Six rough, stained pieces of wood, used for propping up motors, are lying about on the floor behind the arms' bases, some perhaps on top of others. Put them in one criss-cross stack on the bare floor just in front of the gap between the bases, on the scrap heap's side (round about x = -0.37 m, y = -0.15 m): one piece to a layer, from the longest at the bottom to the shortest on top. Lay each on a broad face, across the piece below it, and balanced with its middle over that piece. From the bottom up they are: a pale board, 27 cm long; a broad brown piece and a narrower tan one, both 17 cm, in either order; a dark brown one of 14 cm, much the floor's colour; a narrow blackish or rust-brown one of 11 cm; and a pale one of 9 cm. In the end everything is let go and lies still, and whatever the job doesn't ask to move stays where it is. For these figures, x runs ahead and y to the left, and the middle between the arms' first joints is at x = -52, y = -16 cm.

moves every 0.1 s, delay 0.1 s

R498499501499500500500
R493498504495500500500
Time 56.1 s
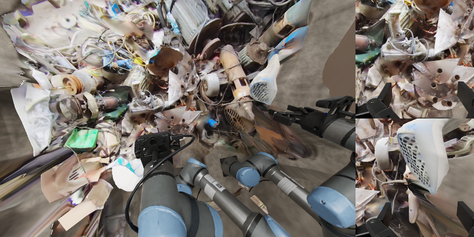C583 R621616275489586549598501520088 L490616249490586549599503516087

R484496508490500499500
R476495512484499498500
R469495516480500498500
R464496518476500498500
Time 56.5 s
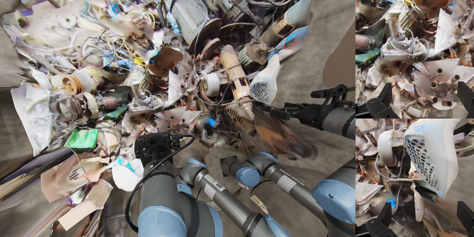C583 R613614278490594534598503520088 L490616249490586549599503516087

R460497520474502497500
R457500520471502496500
R456504520471503495500
R457507519471504495500
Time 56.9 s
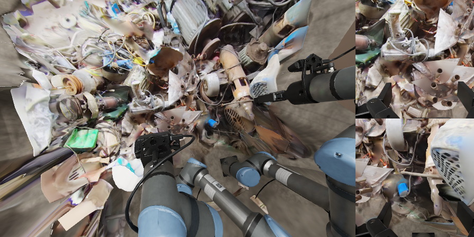C583 R601614284494600505599505516088 L490616249490586549599503516087

R458509517472505495500
R461510515474505495500
R466511512477505495500
R472511510481505495500
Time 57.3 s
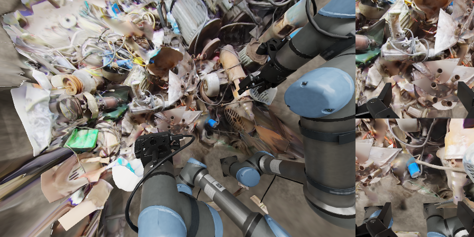C583 R585618291500595467600502508088 L490616249490586549599503516087

R479509507485504496500
R486507504491502498500
R494503501496501499500
R498501500
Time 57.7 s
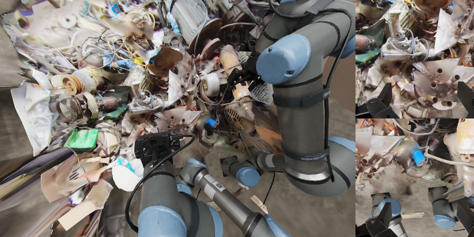C583 R579620292502589455600500504088 L490616249490586549599503516087

hold
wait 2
L504501500500501500500
L514503501499504500500
L529507500497509500500
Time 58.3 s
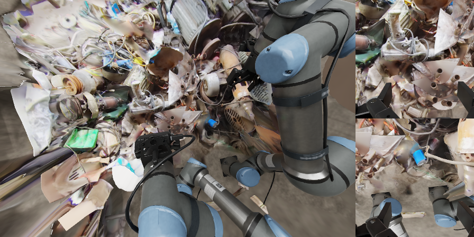C583 R579620292502589455600500504088 L492616249490587549599503515087

L545511499495514500500
L559515495494518500500
L571517490493521500500
L578520482491525501500
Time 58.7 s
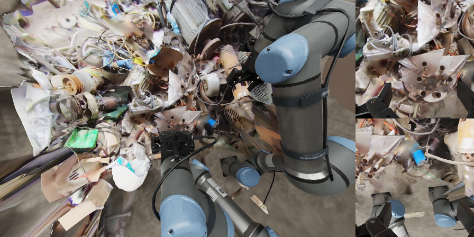C583 R579620292502589455600500504088 L511621248500590544600503495087

L583521473490528502500
L583522463490530503500
L581522453490532503500
L575523443490533505500
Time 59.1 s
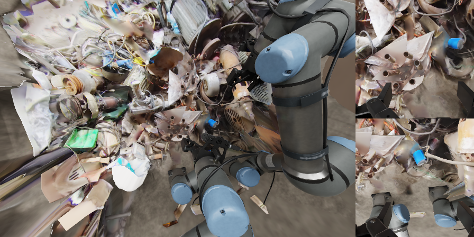C583 R579620292502589455600500504088 L540629236511595530591503459087

L568523436490534506500
L558522430491534507500
L547520428491534507500
L536519427493533507500
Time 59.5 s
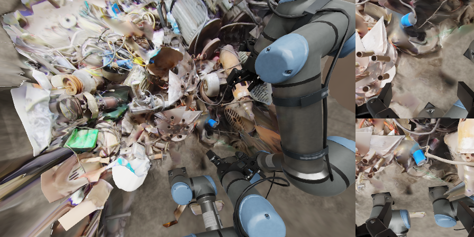C583 R579620292502589455600500504088 L563637211512598514566502425087

L525517430494531508500
L515515435495529508500
L508513442495526508500
L502511451496523506500
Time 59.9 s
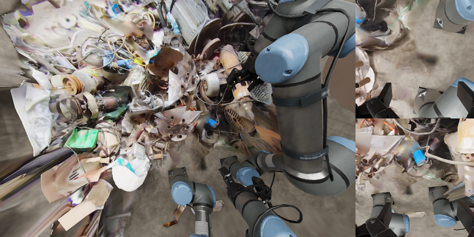C583 R579620292502589455600500504088 L569642190507600504538501407087

L499509460497519505500
L497507471498514504500
L498504483499508503500
L499502493500504501500
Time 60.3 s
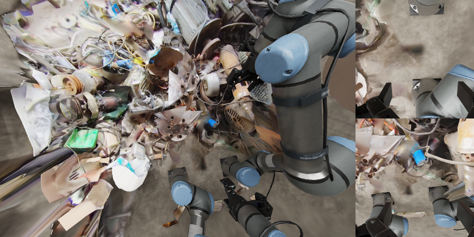C583 R579620292502589455600500504088 L569645176500600499515499401087

L500500498
hold
hold
hold
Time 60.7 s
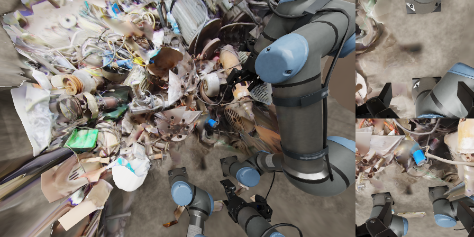C583 R579620292502589455600500504088 L569645175500600500514499401087

L501499499
L504498496500504500500
L509496493500509500500
L515493488500515500500
L519491484500520500500
L522489478500524500500
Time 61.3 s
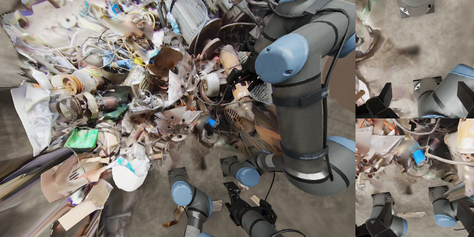C583 R579620292502589455600500504088 L574643172500600500498500400087

L524489472500527500500
L527488465500530500500
L527488459500532500500
L527489453500533500500
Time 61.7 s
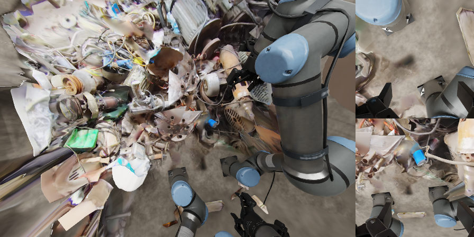C583 R579620292502589455600500504088 L581640162500600499468500405087

L524489447500534500500
L521490442500535500500
L516491438500534500500
L512493436500533500500
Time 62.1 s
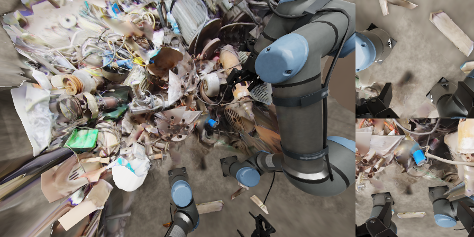C583 R579620292502589455600500504088 L590635140500600500428500431087

L507494436500531500500
L502494437500530500500
L497495441500526500500
L494497448500523500500
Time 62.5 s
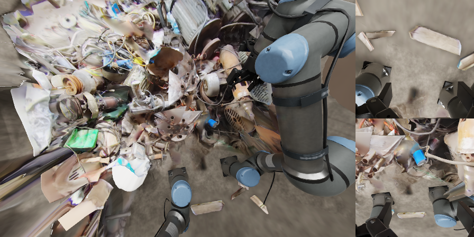C583 R579620292502589455600500504088 L592633117500600500407500462087

L492498457500519500500
L493499468500514500500
L495498480500508500500
L498499491500504500500
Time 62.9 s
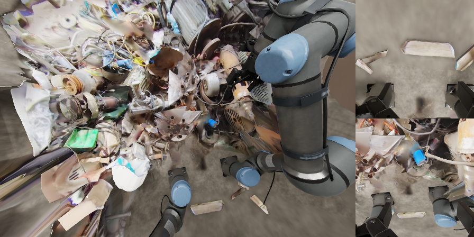C583 R579620292502589455600500504088 L589633105500600500402500480087

L500499497
hold
hold
hold
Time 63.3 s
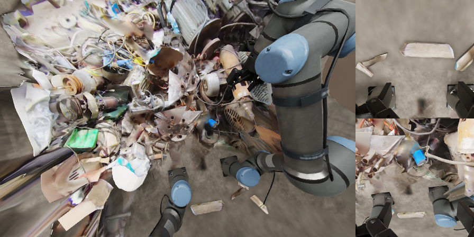C583 R579620292502589455600500504088 L589633103500600500402500482087

hold
L501502500500499500500
L503507499500496500500
L505516498500492500500
L507525497500488500500
L509533496500485500500
L510540496500482500500
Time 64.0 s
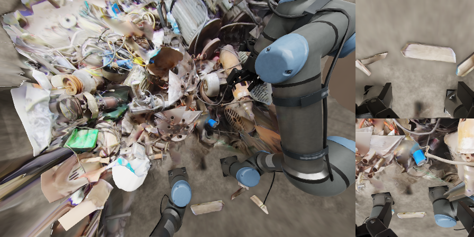C583 R579620292502589455600500504088 L591640102500600500405500469087

L510547496501479500500
L508552496501476500500
L506556496500474501500
L503560497500473501500
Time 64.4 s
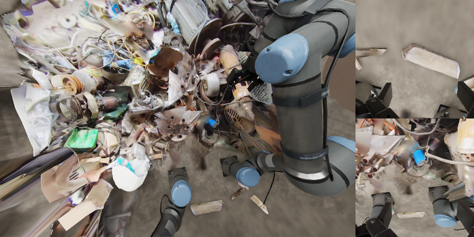C583 R579620292502589455600500504088 L595658101500600500417500444087

L500563498500472501500
L496563499500471500500
L492563500500470500500
L488562501500470500500
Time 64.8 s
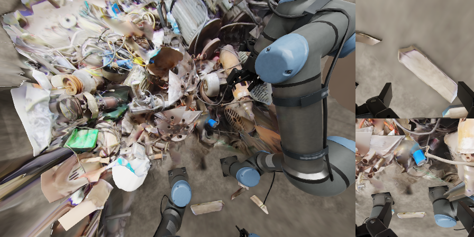C583 R579620292502589455600500504088 L594677100500600500439500421087

L485560503500471500500
L482556504500472500500
L479552505500473500500
L478548505501474501500
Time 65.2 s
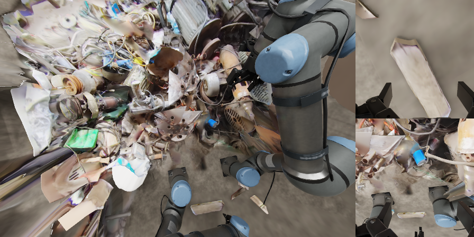C583 R579620292502589455600500504088 L588700101500600499475500403087

L477543506501477501500
L479537506501479500500
L480530506500482500500
L483524506500485500500
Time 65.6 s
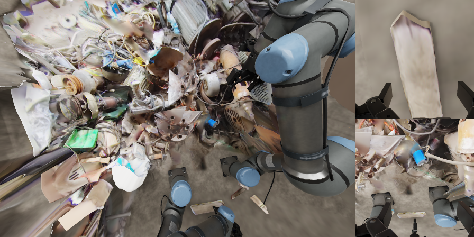C583 R579620292502589455600500504088 L581714103500600500502500400087

L487517505500490500500
L492511503500494500500
L496505501
L498502501
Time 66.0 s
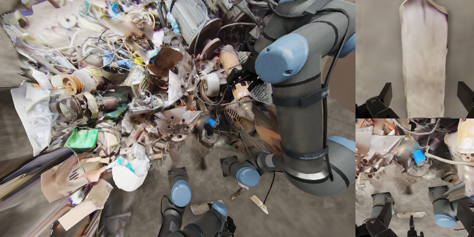C583 R579620292502589455600500504088 L577719104500600500511500401087

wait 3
L499503500
L500506499
L500508499
L499507499
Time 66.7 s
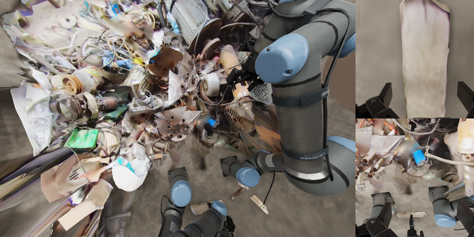C583 R579620292502589455600500504088 L577720104500600500511500401087

L499506499
L499506499
L499506499
L499505499
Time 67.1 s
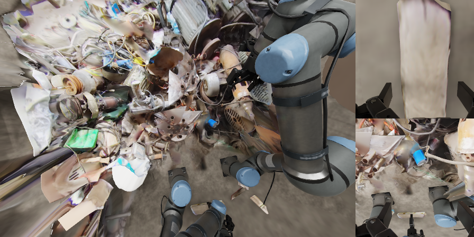C583 R579620292502589455600500504088 L577723104500600500511500401087

L499504499
L499504500
L499504500
L499503500
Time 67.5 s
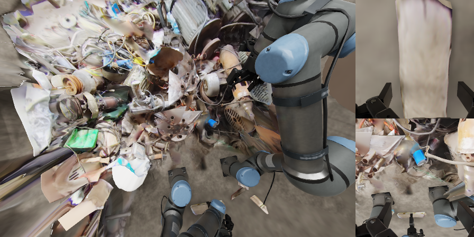C583 R579620292502589455600500504088 L577724103500600500511500401087

L500502499
L499502500
L500503500
L500503500
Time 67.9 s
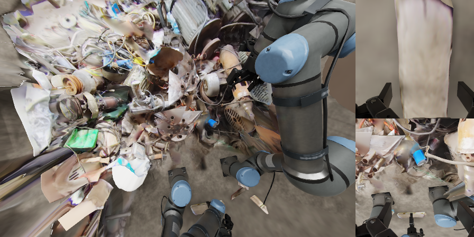C583 R579620292502589455600500504088 L577724103500600500511500401087

L500503500
L499503500
L500503500
L500504500
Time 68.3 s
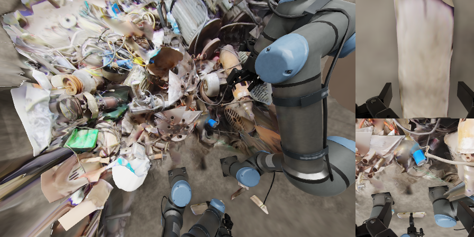C583 R579620292502589455600500504088 L577725103500600500511500401087

L500503500
L499503500
hold
hold
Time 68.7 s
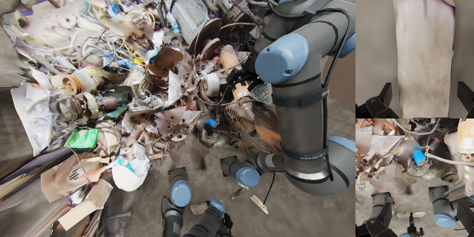C583 R579620292502589455600500504088 L577726103500600500511500401087

hold
hold
L500500500500500500460
L500500500500500500460
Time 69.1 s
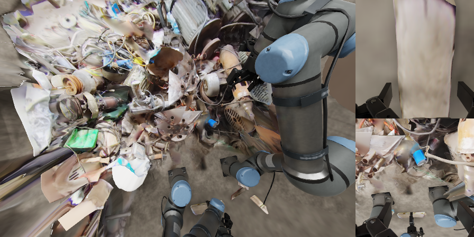C583 R579620292502589455600500504088 L577726103500600500511500401086

L500500500500500500460
L500499500500500500460
L500497500500500500460
L500495500500500500460
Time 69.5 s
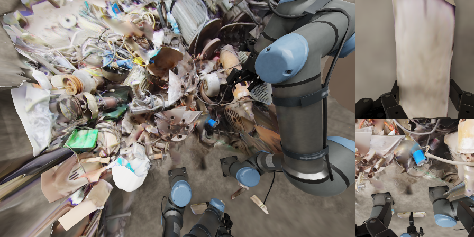C583 R579620292502589455600500504088 L577726103500600500511500401066

L501489500500500500460
L501485500
L501483500
L502490500
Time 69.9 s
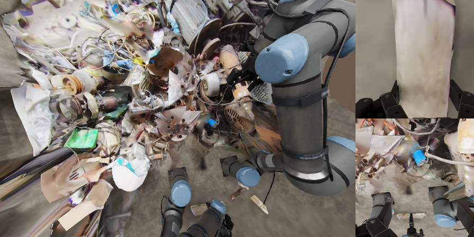C583 R579620292502589455600500504088 L576723103499600500511500401066

L502495499
hold
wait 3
L502498505500498500490
L505493517500491500490
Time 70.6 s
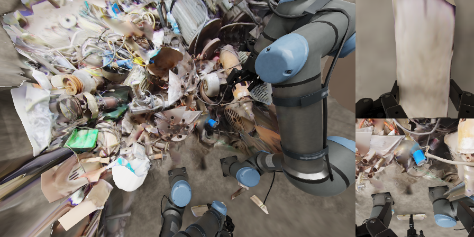C583 R579620292502589455600500504088 L577721103500600500511500401066

L508486534500483500490
L507482548500475499490
L504480557500470499490
L499482558500467499490
